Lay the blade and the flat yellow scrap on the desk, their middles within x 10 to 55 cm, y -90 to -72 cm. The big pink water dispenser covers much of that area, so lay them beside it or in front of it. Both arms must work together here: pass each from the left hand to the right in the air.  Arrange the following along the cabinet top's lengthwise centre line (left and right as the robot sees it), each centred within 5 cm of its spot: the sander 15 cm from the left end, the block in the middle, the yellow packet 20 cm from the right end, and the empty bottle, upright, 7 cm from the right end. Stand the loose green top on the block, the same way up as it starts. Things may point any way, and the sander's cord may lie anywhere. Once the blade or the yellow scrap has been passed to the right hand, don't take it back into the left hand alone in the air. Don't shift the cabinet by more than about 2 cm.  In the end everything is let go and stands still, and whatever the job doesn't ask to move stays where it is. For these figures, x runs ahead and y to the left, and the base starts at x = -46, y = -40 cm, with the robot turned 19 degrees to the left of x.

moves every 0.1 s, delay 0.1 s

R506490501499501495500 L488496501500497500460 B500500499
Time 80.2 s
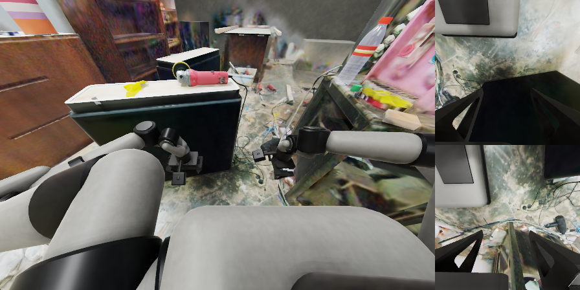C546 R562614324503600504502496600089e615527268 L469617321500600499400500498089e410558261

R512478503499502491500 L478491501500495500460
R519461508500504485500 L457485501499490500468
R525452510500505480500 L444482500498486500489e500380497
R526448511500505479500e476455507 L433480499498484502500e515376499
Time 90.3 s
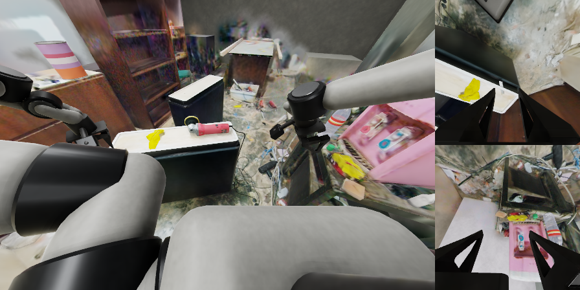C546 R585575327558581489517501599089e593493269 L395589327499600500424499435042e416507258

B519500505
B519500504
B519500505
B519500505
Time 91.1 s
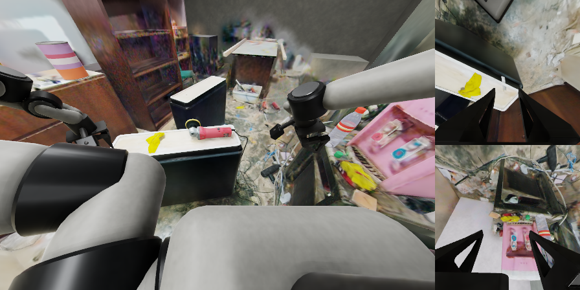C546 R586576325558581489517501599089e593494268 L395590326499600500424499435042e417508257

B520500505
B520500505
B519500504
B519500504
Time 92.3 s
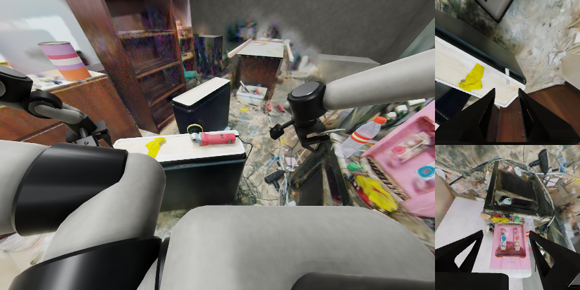C546 R585573323558581489518501598089e592491265 L394588325499600500423499436042e415506256

B520500505
B519500505
B519500505
B519500505
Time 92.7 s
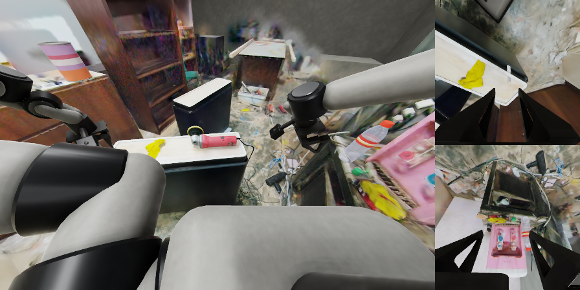C545 R583570326558581489517501598089e590488268 L392585328499600500423499436042e413503258

B519500504
B519501504
B519501504
B519501505
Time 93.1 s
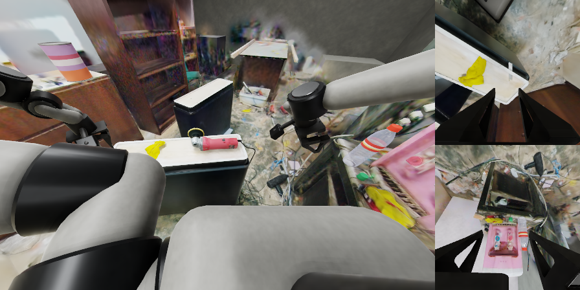C545 R585573328558581490516501599089e593491271 L394587326499600500425499434042e417505257

B519500505
B520500505
B520500505
B520500504
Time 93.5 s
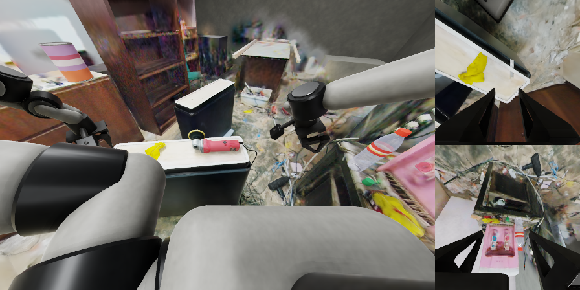C546 R584576329558581490517501599089e592494272 L394590330499600500424499435042e416509260

B519500504
B519500504
B519500505
B519500505
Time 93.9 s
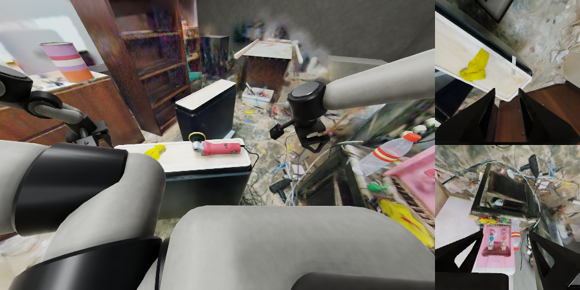C545 R585576326558581489517501598089e593494268 L394590327499600500424499436042e416508258

B519500505
B519500505
B519500504
B519501504
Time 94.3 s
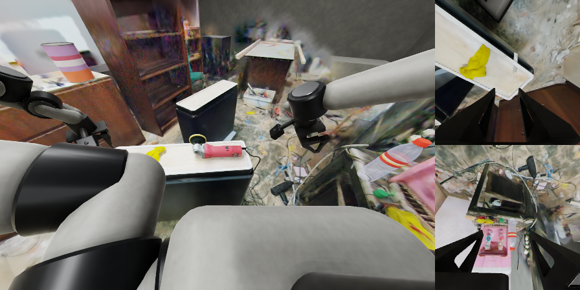C545 R584574330558581490517501599089e592492272 L393588330499600500424499435042e415507261

B520501504
B520501505
B520500505
B519500505
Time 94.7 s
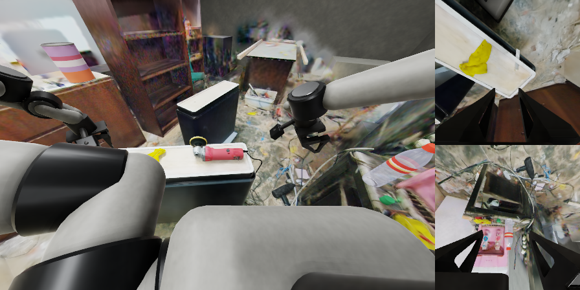C545 R587574328558581490516501599089e595492271 L396588328499600500424499435042e418506258

B519500505
B519500504
B519500504
B519500505
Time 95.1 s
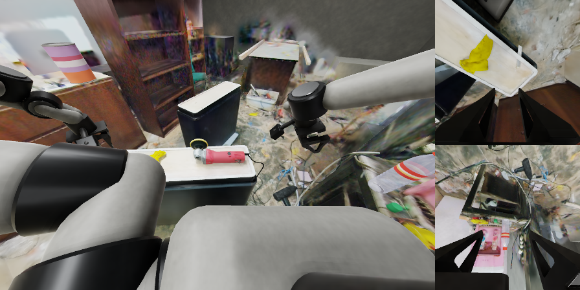C546 R588576331558581489517501599089e595494274 L397591333499600500424499435043e419509263

B515500503
B510500502
B505501501
hold
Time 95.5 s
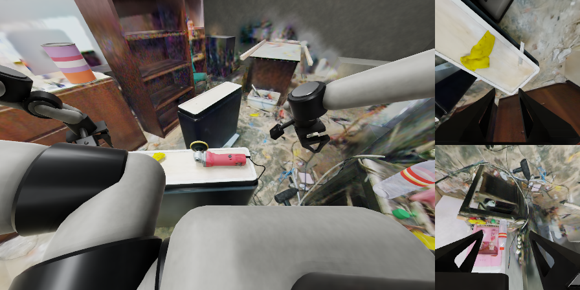C545 R584576323558581489518501598089e591493265 L393590325499600500423499436043e414508256

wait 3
L497509497
L494518493
L492529489
L492531489500501499500
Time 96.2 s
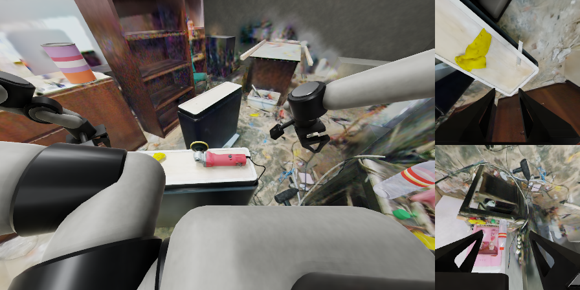C545 R584576323558581489518501598089e591493265 L390595324499600500423499436043e413510255

L493533489
L492533489
L492533489500501499500
L491533488
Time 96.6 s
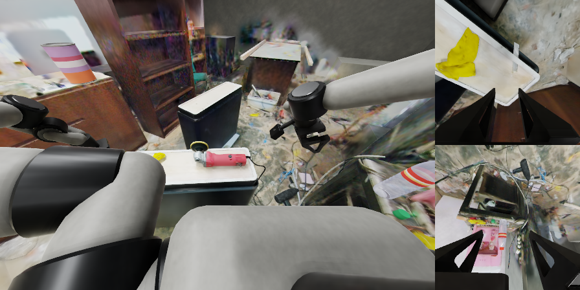C545 R584576323558581489518501598089e591493265 L387607319499600500422500437043e411516255

L491531488
L493528489
L496516494
L498506496
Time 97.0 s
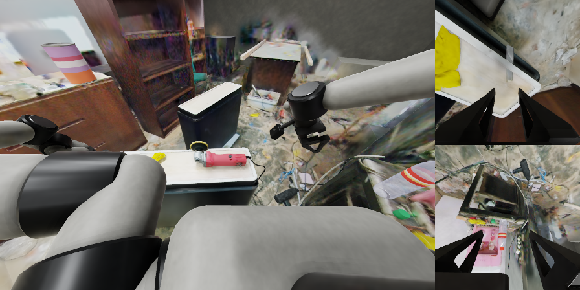C545 R584576323558581489518501598089e591493265 L384619316500600500422500438043e409521255

hold
hold
L498500499
L498500499
hold
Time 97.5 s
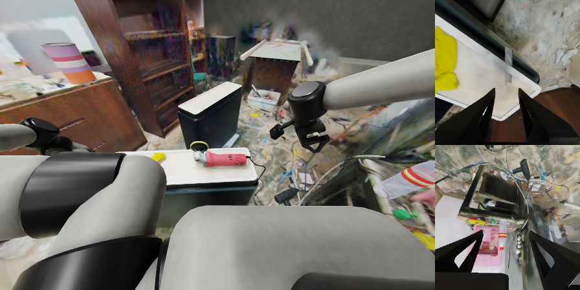C545 R584576323558581489518501598089e591493265 L384620315500600500422500437043e409522255

hold
hold
L500504500500501500494
L500508500500501500494
L501510500500500500493
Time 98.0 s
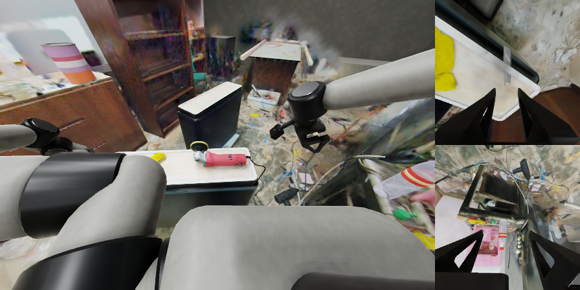C545 R584576323558581489518501598089e591493265 L384621315500600499422499438039e409523255

L501509500
L499508500
L499505500
L500505501
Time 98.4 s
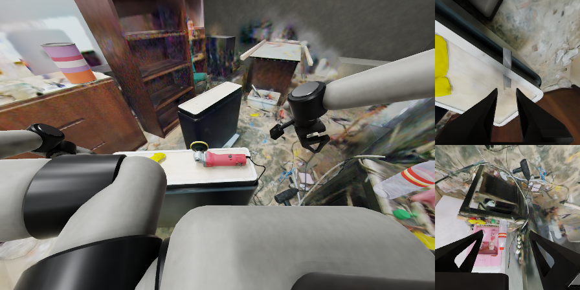C545 R584576323558581489518501598089e591493265 L384625314500600499422500438034e408526255

L500505501
L499506500
L499505500
L499504501
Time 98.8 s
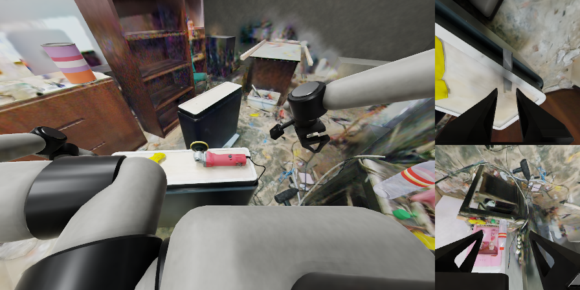C545 R584576323558581489518501598089e591493265 L384627315500600500422500438034e408527255

L499504501
L498505499
L498505499
L499504500
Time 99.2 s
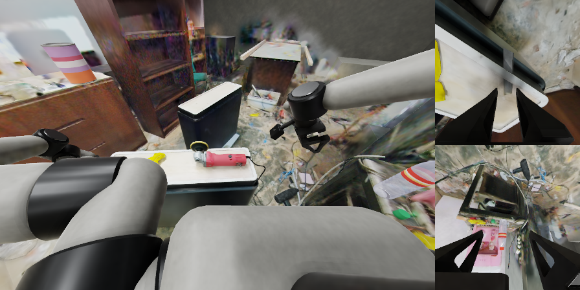C545 R584576323558581489518501598089e591493265 L384629315501600500422501438034e407529255

L499504500
L498504499
L498502499
L498502500
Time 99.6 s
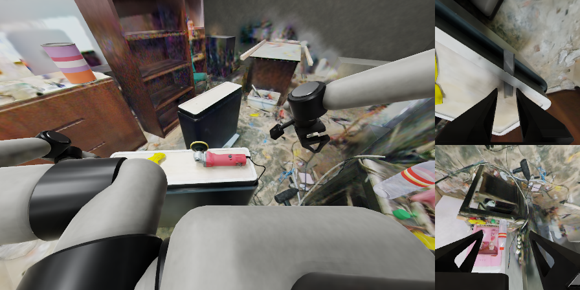C545 R584576323558581489518501598089e591493265 L384630315501600500422501438034e407531255

L498503500
L498504499
L498503498
L498502498
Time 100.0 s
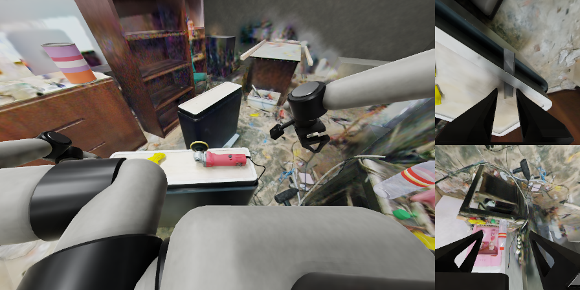C545 R584576323558581489518501598089e591493265 L384631315501600500422501438034e407532255

L498502498
L498502498
L498502498
L498502498
L498502498
L498502498
L498502498
L498502498
L498502498
L498502498
L498502498
L498502498499501501494
L498502498499501501494
L499502499500500501489
L500502499500499500489
L501501501500499500489
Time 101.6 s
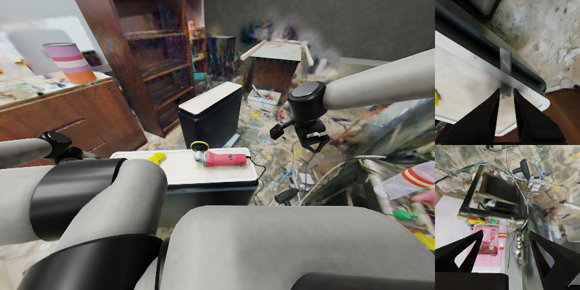C545 R584576323558581489518501598089e591493265 L383631315500600500421500439022e407532255

L502501501500500500490
L502502500500500500491
L502502500500500500494
L502501501501500500494
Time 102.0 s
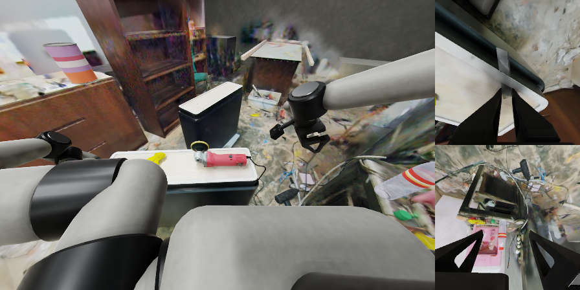C545 R584576323558581489518501598089e591493265 L383631315499600500421499439018e407532255

L502501501501500500504
hold
hold
hold
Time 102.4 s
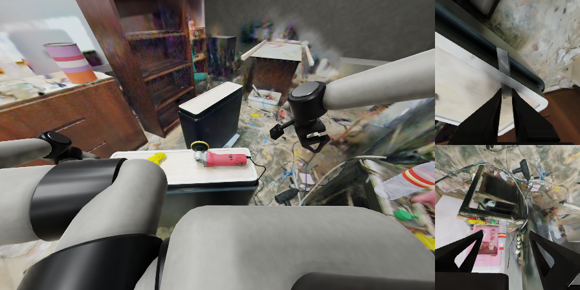C545 R584576323558581489518501598089e591494265 L383631315499600500421499439018e407531255

R496497501500500505494 L501489501500499500500
R492494502501500510494 L502477501
R486490503502499518489 L509464502500495499500
R483489504502499524489e518500474 L515454506500492499500
R483488504502500526489e517501474 L523451509500486500500
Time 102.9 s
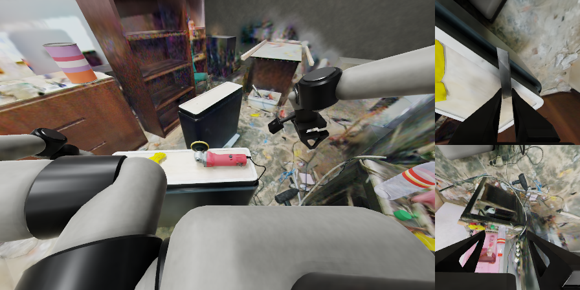C545 R580574324548587491516502599080e595494262 L385627313502600498424500436018e408526255

R484485505503500525489 L530455507499482499500
R484482508504499524489 L540457506498478498500
R484488504501500525489 L543456507498476498500
R483489504501500526489 L547455507498475497500
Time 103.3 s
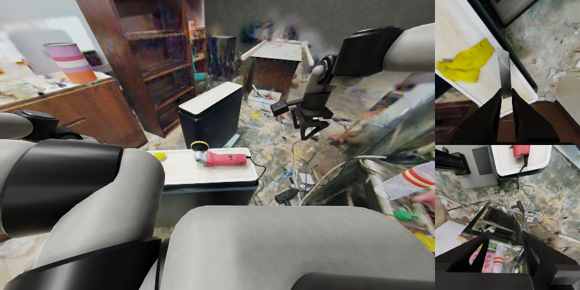C545 R570568326510599494512505599059e602496252 L401609317506600498446501416018e414508252

R484487506503500525489 L546456507498475497500
R485486506503500525491 L547458506497476496500
R483486506502500525495 L549459505497477495500
R484485507502500525500 L552463506498481491500
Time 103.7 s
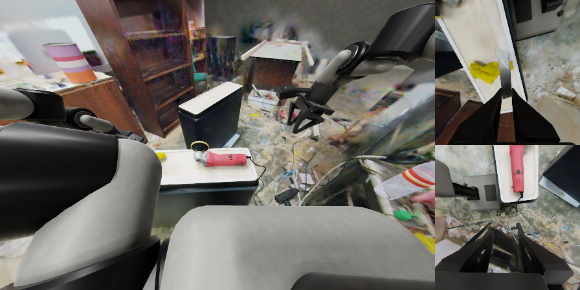C545 R561563327474597496508506600045e606499247 L420594320513599498480500402018e420496246

R484485507502500525500 L555465507498486488500
R484485507503500525500 L558470507498491483500e494505490
R484484507503500525500 L564473508499496478500e488513494
R484484507502500525500 L568477508500499474500
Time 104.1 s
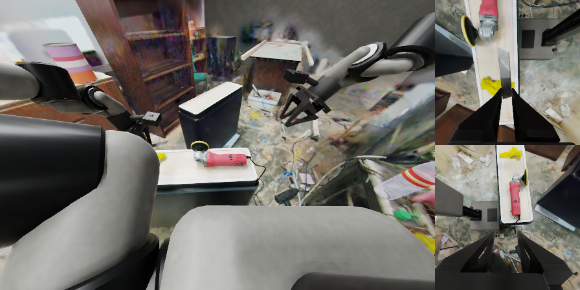C545 R553557329442582497503505600044e609502246 L441581324531595500500500400018e421495242

R484484508502500525500 L568477508500501473500
R484484508503500525500 L568478508499501473500
R484484508503500524500 L568477508500501473500
R484486507502500520500 L569477508501501473500
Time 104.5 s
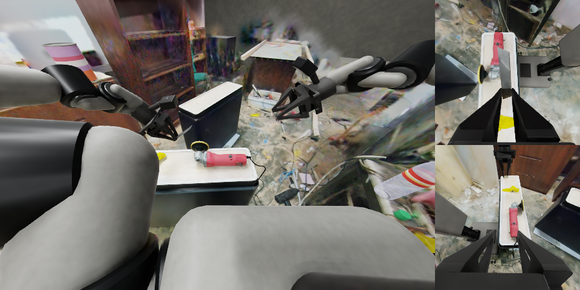C545 R544551331418557498499503600044e611505247 L467573327564577499501498400018e415503245

R483488507501501517500 L568477509501501473500
R479489506501501512500 L568476509501501472500
R476491504501500509500 L568477508500501472500
R474492501501499505500 L567477507499501472500
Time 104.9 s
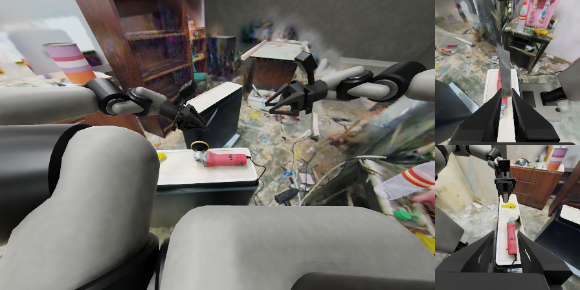C545 R538547333408539499500502600044e612507250 L494565332587549501501500400017e410520253

R473493500 L568475507500501471500
R483495500 L554479504500501477500e509546529
R493495500 L539484502500501483500e511527522
R500496502 L516487506503499493500
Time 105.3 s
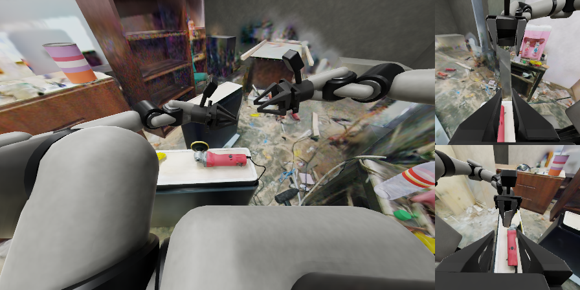C545 R529546333407536498498502600044e611508253 L516559332598518498499496400017e410542264

R501496502 L507487503503500497500
R501496502 L501495500
R501497502 L500496501
R501498501 L500496501
